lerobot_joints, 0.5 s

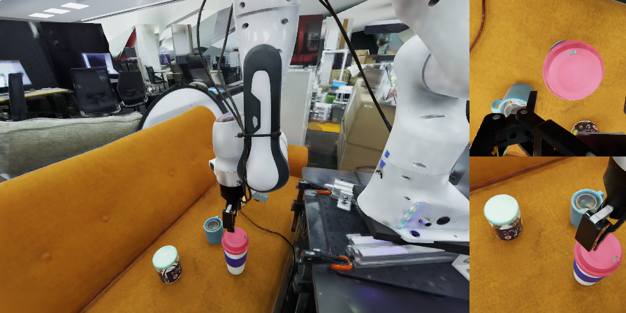R joints 5 36 -1 -148 3 184 0, 403 13 265, 0 -2 -100, -1 100 -2, 89. Camera 279 424 732, 24 -85 -48, -97 -25 -4
{"j1.pos": 5.2, "j2.pos": 35.5, "j3.pos": -1.4, "j4.pos": -147.9, "j5.pos": 3.1, "j6.pos": 184.1, "j7.pos": -0.3, "grip.pos": 100}

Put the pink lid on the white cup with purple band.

{"j1.pos": 5.8, "j2.pos": 35.1, "j3.pos": -1.7, "j4.pos": -148.1, "j5.pos": 3.3, "j6.pos": 183.8, "j7.pos": -0.3, "grip.pos": 100}
